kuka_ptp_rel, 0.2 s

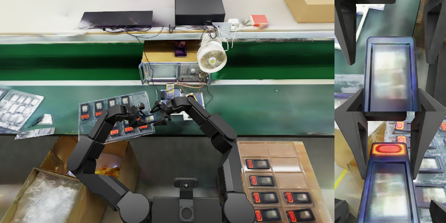R joints -83 1 67 -50 -90 58 53, 488 164 896, -23 85 -48, 97 26 0, 84. L joints 80 -54 -63 83 101 -45 -71, 476 212 898, 18 -70 -70, -97 -26 1, 54. Camera -123 48 1860, 56 3 -83, 2 -100 -3

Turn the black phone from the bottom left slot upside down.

R: GRIP(43.4)
L: PTP_REL {A1 -0.34, A2 -0.24, A3 -0.12, A4 -0.08, A5 -0.41, A6 -0.58, A7 0.51}
L: GRIP(41.9)
